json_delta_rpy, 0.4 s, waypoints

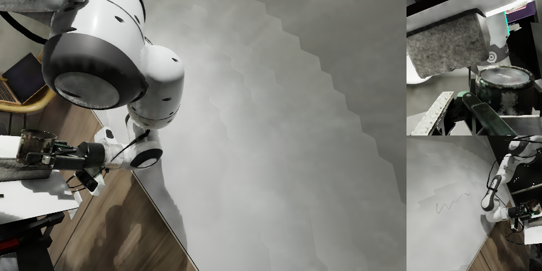R 302 -1 139, -100 4 0, -4 -96 29, 61. Camera 138 -462 499, 83 49 -25, 54 -65 54

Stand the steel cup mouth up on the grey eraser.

{"arm": {"position": {"x": -5.2, "y": 21.7, "z": -12.0}, "rotation": {"roll": 17.2, "pitch": 0.9, "yaw": 4.0}, "grip": 0.24}}
